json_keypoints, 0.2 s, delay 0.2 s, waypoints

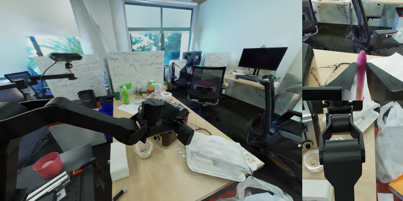R 591 -41 247, 98 -1 -22, -1 -100 -1, 7. Camera 297 -275 523, 45 78 -44, 86 -51 -4
{"arm": {"points": [473.7, -39.8, 273.4, 591.0, -27.6, 247.5, 590.6, -54.6, 247.1]}}

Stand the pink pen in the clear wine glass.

{"arm": {"points": [474.8, -39.9, 262.3, 592.0, -31.3, 236.0, 591.7, -51.3, 235.7]}}
